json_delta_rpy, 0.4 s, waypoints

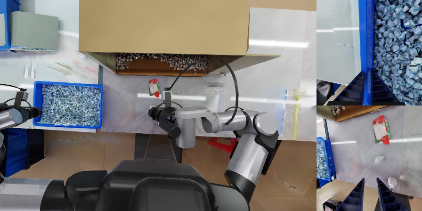R 256 19 182, 18 38 -91, -2 -92 -39, 27. L 217 698 76, 15 25 -96, 0 -97 -25, 12. Camera 303 7 936, -3 0 -100, 6 -100 0

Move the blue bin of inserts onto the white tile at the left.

{"right": {"position": {"x": 0.4, "y": -4.3, "z": 1.3}, "rotation": {"roll": 0.0, "pitch": 0.1, "yaw": -0.1}, "grip": 0.27}, "left": {"position": {"x": -2.8, "y": 32.8, "z": 3.9}, "rotation": {"roll": 4.3, "pitch": -1.0, "yaw": -0.1}, "grip": 0.00}}
